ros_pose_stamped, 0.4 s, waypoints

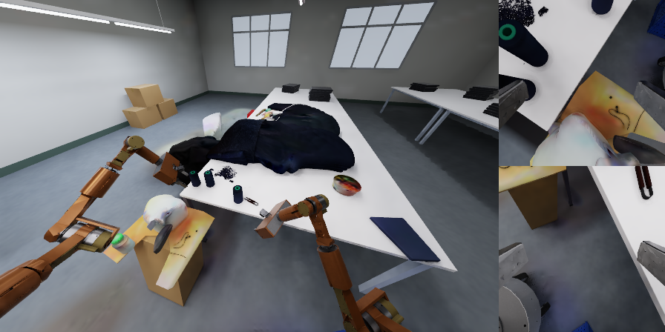R 669 -55 118, 32 38 -87, 77 -64 1, 84. L 871 351 201, 14 -49 -86, -97 -26 0, 84. Base. Head 0 39. Camera 329 2 726, 78 0 -62, 0 -100 -1
right_pose: {position: {x: 0.6687, y: -0.0553, z: 0.1182}, orientation: {x: -0.873, y: -0.413, z: -0.235, w: 0.108}}
right_gripper: {position: 0.0838}
left_pose: {position: {x: 0.8707, y: 0.3510, z: 0.2006}, orientation: {x: 0.766, y: -0.587, z: 0.211, w: 0.159}}
left_gripper: {position: 0.0840}
base: {forward: 0.0000, left: 0.0000, turn_left: 0.000}
head: {pan: 0.000, tilt: 0.674}

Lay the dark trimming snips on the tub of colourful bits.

right_pose: {position: {x: 0.6684, y: -0.0547, z: 0.1184}, orientation: {x: -0.875, y: -0.409, z: -0.236, w: 0.109}}
left_pose: {position: {x: 0.8700, y: 0.3519, z: 0.2014}, orientation: {x: 0.768, y: -0.583, z: 0.212, w: 0.158}}
base: {forward: 0.0194, left: -0.0075, turn_left: 0.014}
